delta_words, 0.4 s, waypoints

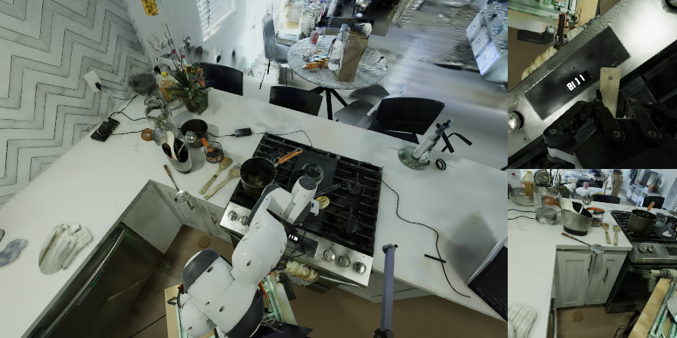R 174 1027 400, -7 100 -4, -50 0 86, 28. Camera 1097, 0 82 57, 100 0 0

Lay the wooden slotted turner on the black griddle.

R right 4 down 14 near 5 tipnear 1 ccw 1 tipleft 1 close 28
